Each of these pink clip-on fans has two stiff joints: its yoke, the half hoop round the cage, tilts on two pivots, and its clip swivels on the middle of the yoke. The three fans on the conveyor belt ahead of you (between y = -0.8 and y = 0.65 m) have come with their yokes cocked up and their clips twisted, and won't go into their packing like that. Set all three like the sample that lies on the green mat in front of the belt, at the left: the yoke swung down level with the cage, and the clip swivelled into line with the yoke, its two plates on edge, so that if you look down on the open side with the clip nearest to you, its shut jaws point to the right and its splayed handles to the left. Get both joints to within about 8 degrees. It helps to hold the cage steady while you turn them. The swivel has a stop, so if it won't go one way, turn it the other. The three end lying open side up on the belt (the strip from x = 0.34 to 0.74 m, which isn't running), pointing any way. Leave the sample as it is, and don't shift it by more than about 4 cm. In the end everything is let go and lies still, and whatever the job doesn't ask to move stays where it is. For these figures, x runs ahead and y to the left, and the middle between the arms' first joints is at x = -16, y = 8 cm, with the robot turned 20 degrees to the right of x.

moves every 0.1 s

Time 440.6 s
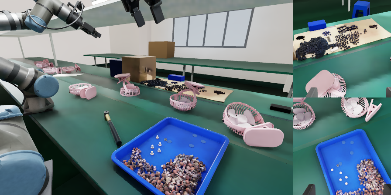C520 R505490355541588524548501413088 L431490485572555542549501413088

R503504506501502501460
R506508512501504502460
R512520526503509505460
R516529535503512507460
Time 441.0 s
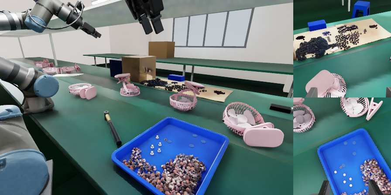C520 R508495361539589523542505409050 L431490485572555542549501413088

R519542545505517510474
R520548550505519511483
R519555551505521512500
R518556550504521511500
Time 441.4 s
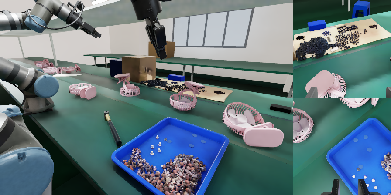C520 R515512379532593520517515403028 L431490485572555542549501413088

R517557549504522511500
R517557550503523511500
R518555551503524512500
R519551553502525512500
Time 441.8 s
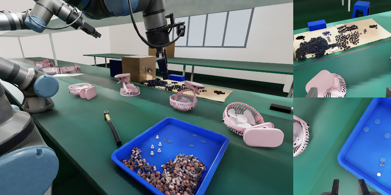C520 R521533397523596515485519403028 L431490485572555542549501413088

R522545557502525511500
R524541559501526511500
R528532562501526510500
R530526563500527511500
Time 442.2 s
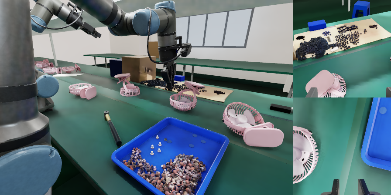C520 R530547419514599510452516414028 L431490485572555542549501413088

R529516559499524509500
R527511553499521508500
R519504538499515505500
R514503527499510504500
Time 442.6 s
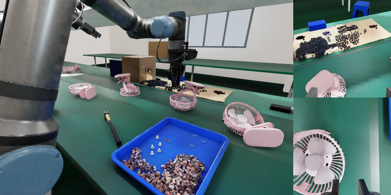C520 R539551436507600506431509428028 L431490485572555542549501413088

R506501512499505502500
R503501506
hold
hold
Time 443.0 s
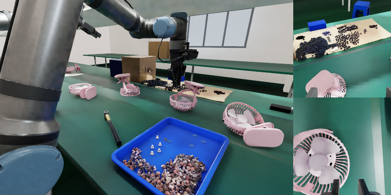C520 R540551439506600506429508430028 L431490485572555542549501413088

R500505500
R500510500500499500500
R501523501
R502532500500497500500
R502541500
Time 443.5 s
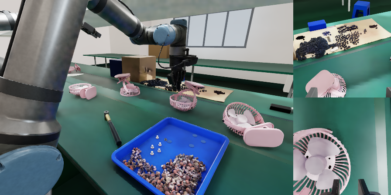C520 R540559439506600506430508429028 L431490485572555542549501413088

R502543500500497500500
R502541501
R502537501
R501529500
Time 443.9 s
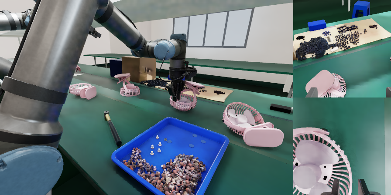C520 R541573440506600506432508428028 L431490485572555542549501413088

R501524500
R501516500
R501511500
R500506500500500500472
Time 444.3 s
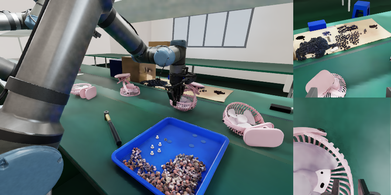C520 R541579440506600506432508428027 L431490485572555542549501413088

R500503499500500500472
R500502499500500501474
R500501499500500501490
R500501500500500500494
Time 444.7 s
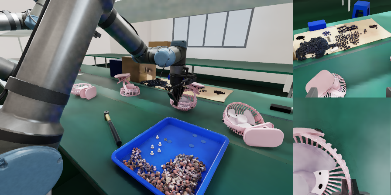C520 R541579440505600507432508428007 L431490485572555542549501413088

R500501500500499500494
R500501500500500500494
hold
hold
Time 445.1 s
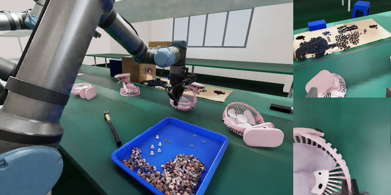C520 R541579440505600507432508428007 L431490485572555542549501413088

hold
hold
R500496500 L501507497497499500500
R500491500 L502514495494499499500
R498480500500496499494 L506531489485497499500
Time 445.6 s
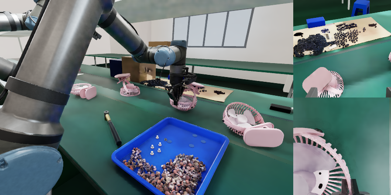C520 R541578439505600506432508427007 L432494484572557540550496414088

R497471502500492498494 L509542486479496498500
R491466504498481495494 L516555482469493498500
R487466506497473493494 L521560483463491498500
R480468507495460490494 L529558489456488500500
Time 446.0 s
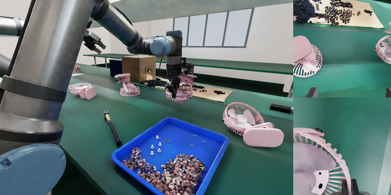C520 R538567441510599505454509412007 L438513478571567521557462428087

R477471507493454488494 L533551495454487502500
R475473508491449487494 L539536503453485504500
R475473508491450488494 L542525507453483506500
R475473508490450488494 L546512512453482509500
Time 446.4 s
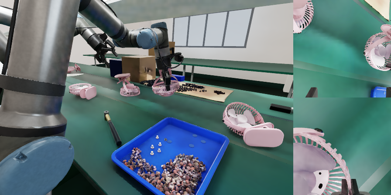C520 R529558443522597504516501401007 L452526480566574492570434473087

R474473508489450488494 L548506513454481511500
R477476508489455489494 L551499511455481514500
R479478507490460490494 L552497506456481516500
R486484505493472493494 L547496501461483516500
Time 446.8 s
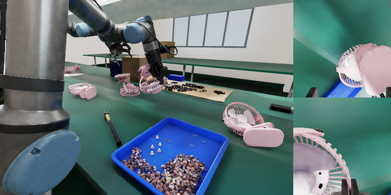C520 R520550446532594507565483426007 L471526483559572464581448528087

R490488504495480495494 L541496497466485515500
R496494502498492498494 L529498495476489511500
R497497500499497499494 L521499495483493508500
R499498499 L509500496493497504500
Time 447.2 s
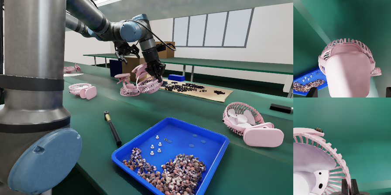C520 R519548447534594507573478435007 L481525482555567451581471551087

L504500498497499502500
R500498500
hold
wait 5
L502503497
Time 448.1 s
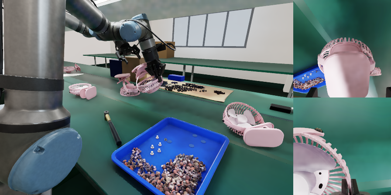C520 R518548447535594508573478435007 L482525481555567450581472552087

L504507495500499500500
L508513490499498501500
L510516488
L511518486499498501500
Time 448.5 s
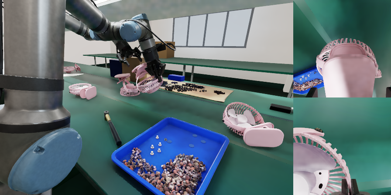C520 R518548447535594508573478435007 L485530478556567451580473554087

L511518486
L510515489499499501500
L508511492
L507508494
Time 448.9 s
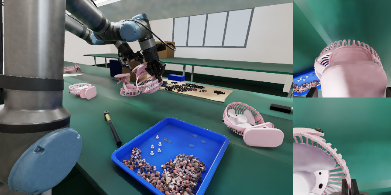C520 R518548447535594508573478435007 L488535474556567451580474555087

L507507494
L506508495
L505507496
L504505497
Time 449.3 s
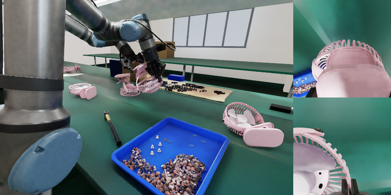C520 R518548447535594508573478435007 L490537472556567451580474555087

L503504497
L501503498500500500460
L500502499500500500460
L500501500500500500460
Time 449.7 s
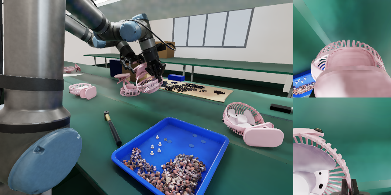C520 R518548447535594508573478435007 L491538472556567451580474555080

L500501500500500500460
L500501500500500500460
L500501500500500500460
hold
R500501500501499501494 L500501500501502498490
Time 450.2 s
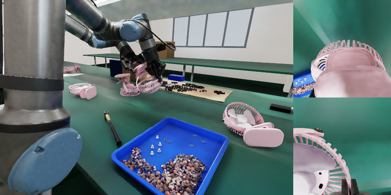C520 R519548447534594508573479435007 L491538472556567451580474555080

R501501500502499501494 L500501501503505496490
R501503500505497502494 L500502501506510492490
R501504500507497503494 L499502502508514489490
R503506500510495505494 L500503502512519483490
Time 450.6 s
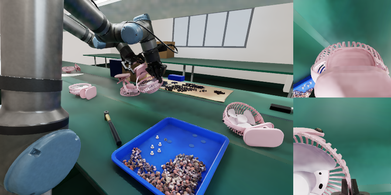C520 R519549447531594515575485436007 L491539472556565449582460541080

R503507500512495506494 L500503503515523479490
R504509500514494507494 L500504504518526475490
R503509501514494507494 L499505504518527473490
R504510502515493507494 L500505505519527472490
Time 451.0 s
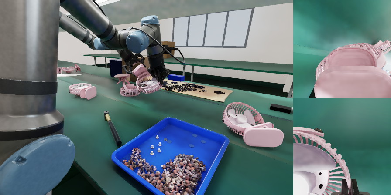C520 R520552447521592533580503441007 L491540474559558444571430502080

R503511502515493507493 L500506504519527472490
R503511503515493508493 L500506504519526471490
R502511503514493508493 L500506505519526470490
R502511503514493507493 L500505504518523471490
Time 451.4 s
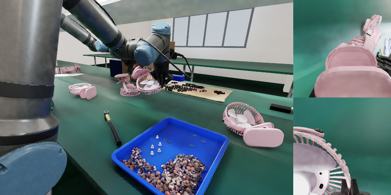C520 R522555448509585551584521450007 L491542475559551437536414464080

R501510503513494506493 L500505504517522472490
R501509503511495506493 L500504503514517476490
R500508503509496505493 L500503503512514480490
R500506502506497504493 L500502502508509487490
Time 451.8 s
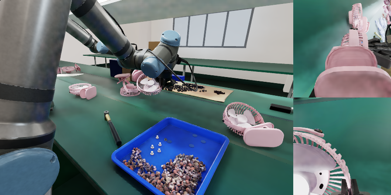C520 R522557449500578563585534459007 L491543476559545433501417444080

R499505501504498502493 L500501502506507491490
R499504500 L501501501502503495490
R500503500
R499503499
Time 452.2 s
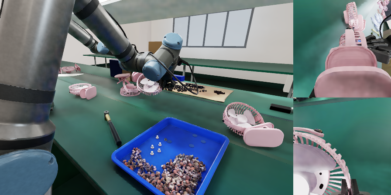C520 R522558450498576565585535461007 L491543476559544432493419442080

R499503499
R499503499
R499503499
R499502500
hold
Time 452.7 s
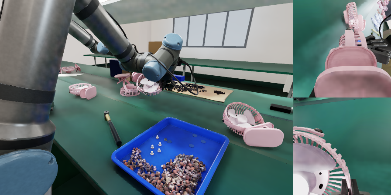C520 R522558450498576565585536461007 L491543476559544432493419442080

hold
hold
L500499500500500500514
L500499500500500500507
L496496505500500500507
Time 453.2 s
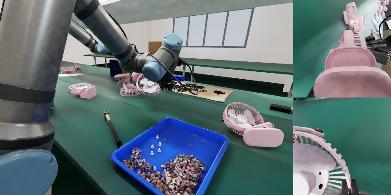C520 R522558450498576565585536461007 L491543476559543432493419442086

L492494510
L482486521
L476482528
R501501506497502503494 L471477534
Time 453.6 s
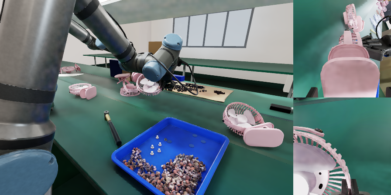C520 R522559450497576564585536461007 L484538484559543432493419442087

R501503512494505505494 L471478534
R502505527488512509494 L477483527
R502508535483518512494 L484488519
R503511547476525515494 L493495508
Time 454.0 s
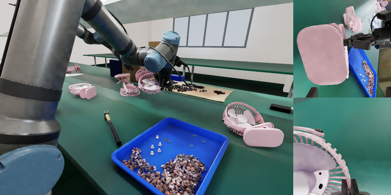C520 R522561459497586551572537441007 L477532493559543432493419442087

R503514551472529515494 L497497503
R501519550472530512494
R498523545473529508494
R496527533479522504494
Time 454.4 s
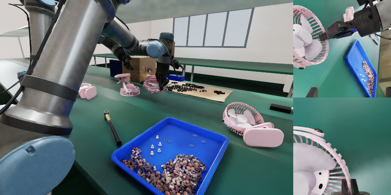C520 R522569477497598519539518410007 L476532493559543432493419442087

R496528526484516502494
R497525513492508501494
R499520508496504501494
R500512502
